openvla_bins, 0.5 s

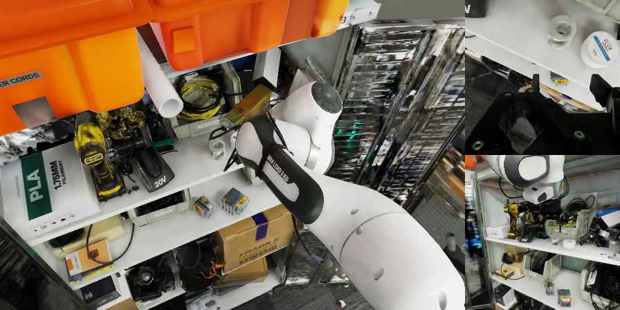R 29 -9 952, -41 28 87, 63 -60 49, 63. Camera 1150, 1 -63 -78

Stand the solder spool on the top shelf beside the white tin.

128 128 128 128 128 128 183
